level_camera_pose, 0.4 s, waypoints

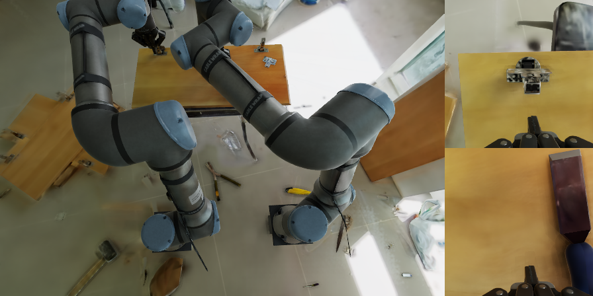R -46 720 593, 0 100 0, 100 0 2, 1. L -286 707 670, 0 100 0, 100 0 2, 0. Camera 1250, -2 94 33, 100 2 0
R488680398500600500600500502001 L429677418500600500600500502000

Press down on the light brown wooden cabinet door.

R488689398500600500600500502000
